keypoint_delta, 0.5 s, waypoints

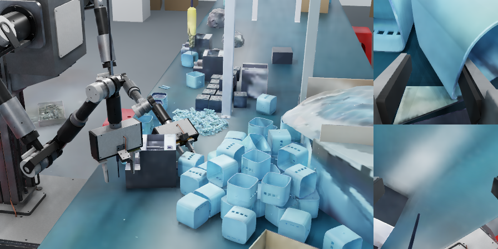R -206 769 1348, 2 100 2, -82 3 -58, 82. L 20 844 1581, 52 48 -71, -81 0 -59, 31. Camera 881, 0 41 91, 100 0 0

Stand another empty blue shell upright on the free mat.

R500500500500500500501499500 L517499499505500503497500498
